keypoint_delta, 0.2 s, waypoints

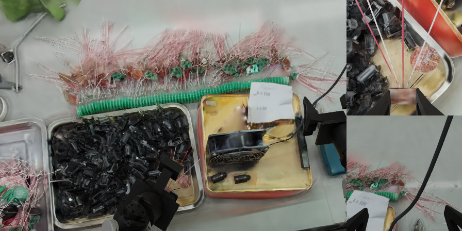R 325 851 333, -13 38 92, 99 -1 15, 89. L -18 962 157, 30 85 43, 84 -3 -54, 28. Camera 1022, 0 94 33, 100 0 0

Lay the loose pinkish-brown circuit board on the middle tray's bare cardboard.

R500498501504500501495500499 L507504500492500505509499494
